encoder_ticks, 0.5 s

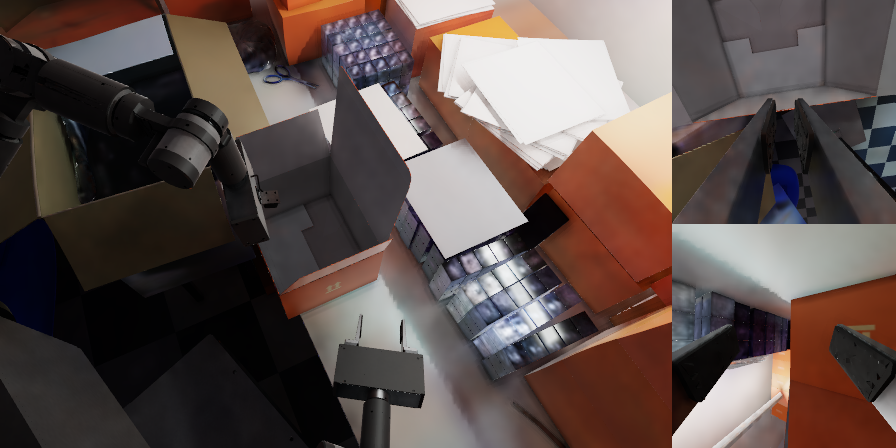R joints 102 -105 68 93 9 -49 -21, 488 -133 89, 71 54 -45, -61 79 -2, 77. L joints -27 86 21 -76 -119 76 -37, 427 147 230, 5 -5 -100, -47 -88 2, 14. Camera 266 -227 958, 33 33 -89, 71 -70 0
3208,857,2827,3109,2154,1491,1812,77,1744,3030,2283,1185,692,2916,1631,14

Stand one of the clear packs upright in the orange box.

3188,742,2779,2934,1402,1584,2530,60,1699,2989,2132,991,706,2874,1819,45
